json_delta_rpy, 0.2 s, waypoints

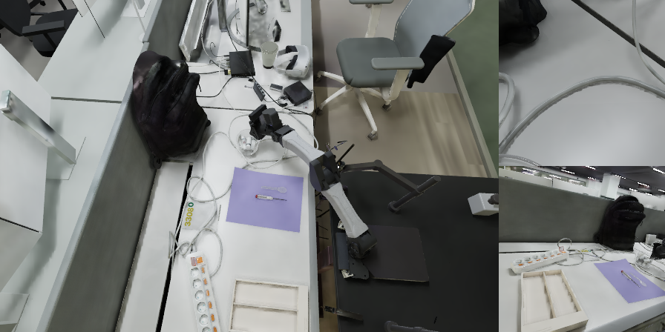R 440 -532 51, 68 -48 -55, -62 -78 -8, 10. Camera 415 208 1155, 2 -45 -89, -100 -6 0

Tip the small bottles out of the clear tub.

{"arm": {"position": {"x": -0.5, "y": -0.8, "z": 2.1}, "rotation": {"roll": -0.6, "pitch": -0.1, "yaw": 0.0}, "grip": 0.00}}
